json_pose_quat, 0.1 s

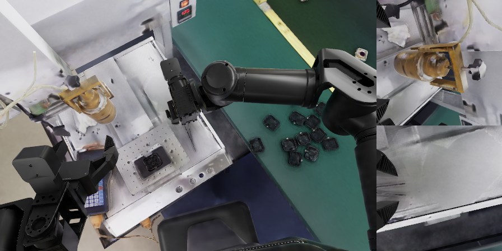R 428 -2 1, 7 0 -100, 9 -100 1, 36. L 371 233 211, 80 -12 -59, -13 -99 2, 94. Camera 208 38 754, 25 -6 -97, -23 -97 0
{"right": {"position": [0.428, -0.002, 0.001], "rotation": [0.001, 0.998, 0.048, 0.036], "gripper": 0.036}, "left": {"position": [0.371, 0.233, 0.211], "rotation": [0.039, 0.890, -0.051, 0.452], "gripper": 0.094}}

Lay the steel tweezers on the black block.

{"right": {"position": [0.430, -0.002, -0.002], "rotation": [0.002, 0.998, 0.045, 0.036], "gripper": 0.037}}
